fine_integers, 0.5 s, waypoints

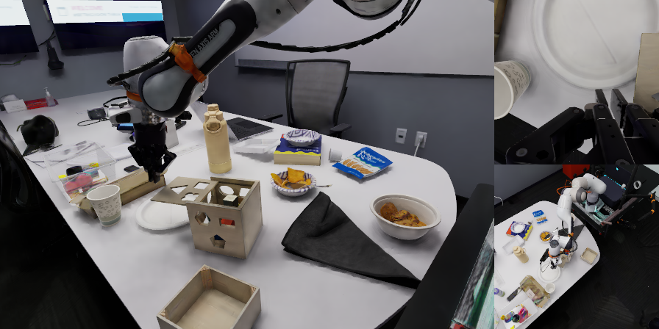R 741 297 158, 19 6 -98, -88 -44 -20, 12. Camera 68 550 483, 68 -60 -42, -68 -73 -8
74125,29670,15774,-25373,15702,-1944,1216

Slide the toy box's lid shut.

73873,29644,15846,-25377,15708,-1921,49
